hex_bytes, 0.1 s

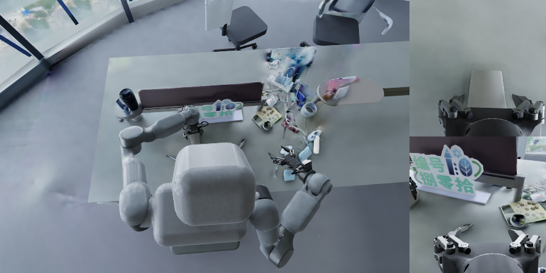R 403 1076 355, -37 58 73, 89 1 45, 89. L -83 1252 503, 2 99 -10, -97 0 -25, 89. Camera 1292, -1 93 38, 100 1 0

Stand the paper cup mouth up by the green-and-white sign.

8008008008008008000007EA7F98097FF8B280400A
